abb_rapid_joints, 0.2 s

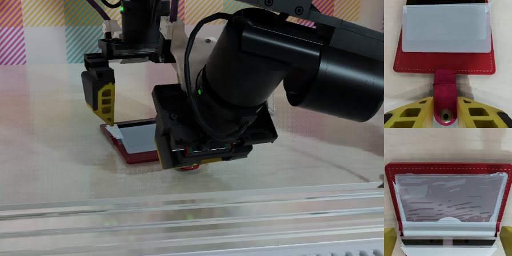R joints 55 124 93 -59 0 40, 232 30 30, 0 0 -100, 27 -96 0, 92. L joints -91 121 71 -55 -43 -110, 111 -3 15, 68 19 -71, 25 -97 -1, 20. Camera -373 65 197, 94 -14 -30, -14 -99 0
T_ROB_R: MoveAbsJ [55.4,124.1,93.1,-59.3,0.1,40.3], vmax, fine, tool0;
T_ROB_R: g_MoveTo 91.8;
T_ROB_L: MoveAbsJ [-90.6,120.6,70.6,-55.1,-43.5,-110.1], vmax, fine, tool0;
T_ROB_L: g_MoveTo 19.5;

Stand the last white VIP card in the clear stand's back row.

T_ROB_R: MoveAbsJ [55.5,123.7,91.7,-58.3,-0.2,40.4], vmax, fine, tool0;
T_ROB_R: g_MoveTo 90.3;
T_ROB_L: MoveAbsJ [-90.1,120.6,70.3,-54.2,-42.8,-109.9], vmax, fine, tool0;
T_ROB_L: g_MoveTo 0.0;
